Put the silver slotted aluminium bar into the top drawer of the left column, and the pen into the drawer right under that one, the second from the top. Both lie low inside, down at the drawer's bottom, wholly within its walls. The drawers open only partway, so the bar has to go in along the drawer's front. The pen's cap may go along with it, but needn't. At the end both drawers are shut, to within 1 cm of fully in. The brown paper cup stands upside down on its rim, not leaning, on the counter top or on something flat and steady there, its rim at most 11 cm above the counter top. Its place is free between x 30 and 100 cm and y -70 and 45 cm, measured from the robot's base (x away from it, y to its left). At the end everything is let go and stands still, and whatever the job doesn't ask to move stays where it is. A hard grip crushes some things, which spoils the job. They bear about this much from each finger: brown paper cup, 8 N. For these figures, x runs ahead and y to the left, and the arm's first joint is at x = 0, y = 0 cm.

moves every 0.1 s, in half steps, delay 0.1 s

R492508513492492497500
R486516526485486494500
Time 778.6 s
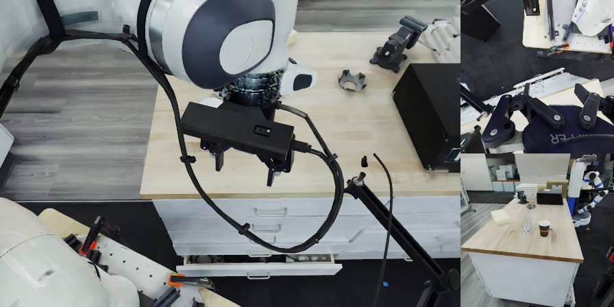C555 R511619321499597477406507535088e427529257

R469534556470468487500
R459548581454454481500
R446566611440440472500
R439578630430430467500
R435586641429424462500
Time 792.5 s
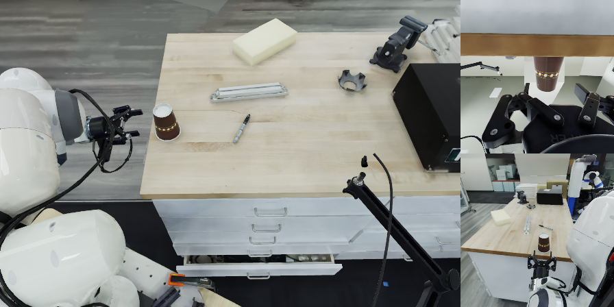C555 R433696420599484504496500600088e403617353

hold
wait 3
R504472503
R506446501
R512392502
R518346501
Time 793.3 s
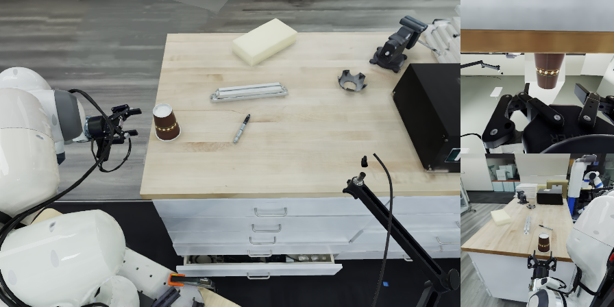C555 R432692420598482503497499600088e404611353

R539314484492502511500
R558298467485506520500
R593322428467516541500
R618350395454522559500
R641386367443528576500
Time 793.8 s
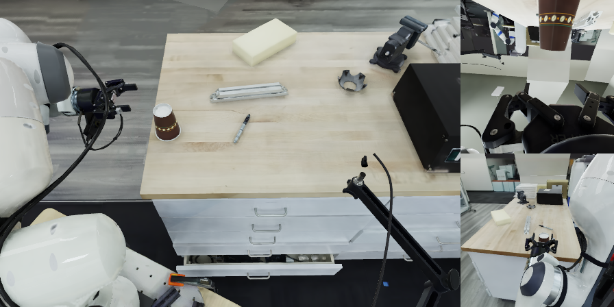C555 R438663417600495494507511599088e413582351

R652404348440530586500
R655416338437534591500
R650422332435536593500
R645434329438536595500
R635446329442536596500
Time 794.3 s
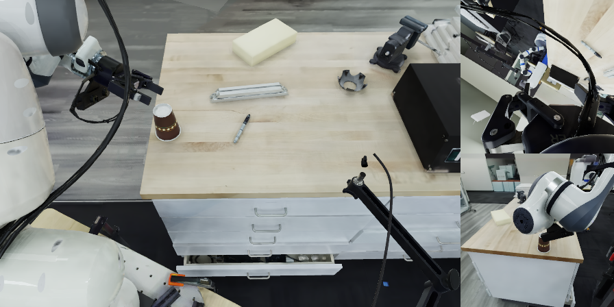C555 R464646395583539460513556581088e436548335

R624478329457534603500
R617506328470534609500
R601554336494532612500
R586588342515532612500
R564622352536532607500
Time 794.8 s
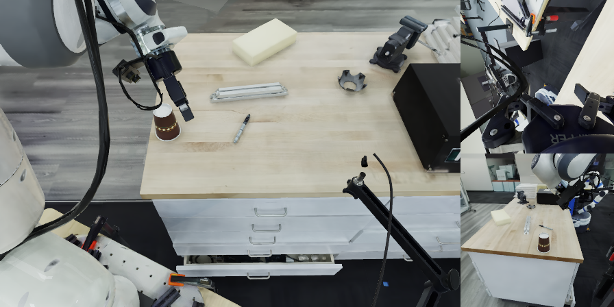C555 R486648369530570435482571568088e450535316

R548642362549534599500
R545654371559536584500
R549660380564538571500
R566660389567538547500
R581662399568538529500
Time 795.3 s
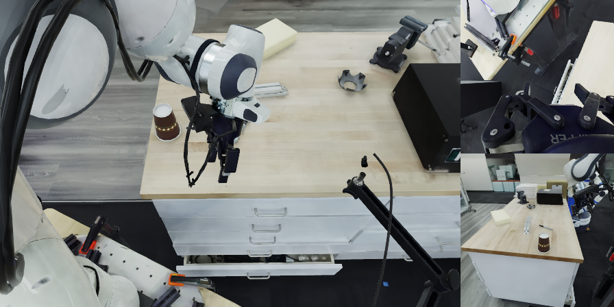C555 R499675349472589464468526591088e463534306

R597654410568540505500
R606646418565540488500
R609632424558540477500
R609622428553540472500
R586596441540534476500
